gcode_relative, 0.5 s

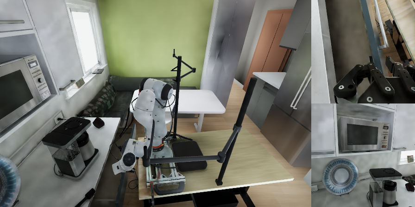R 238 167 13, 20 -48 -85, -88 30 -37, 35. Camera 79 891 976, -8 -86 -50, -100 9 0

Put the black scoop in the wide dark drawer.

G91 G1 X32.7 Y40.2 Z20.3 A5.7 B1.2 C-2.8 S35.3
